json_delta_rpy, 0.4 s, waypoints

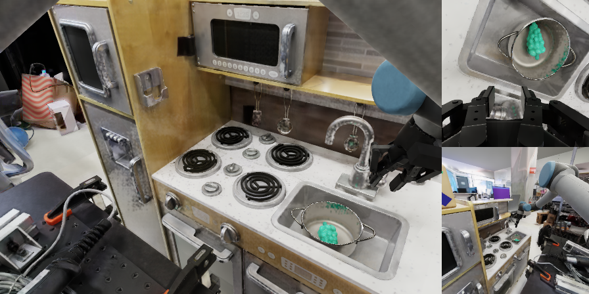R 748 -250 108, 9 29 -95, -48 85 21, 33. Camera 200 -308 507, 62 56 -55, 65 -76 -5

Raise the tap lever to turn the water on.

{"arm": {"position": {"x": 93.8, "y": -10.7, "z": -25.2}, "rotation": {"roll": 30.2, "pitch": -1.7, "yaw": -18.0}}}
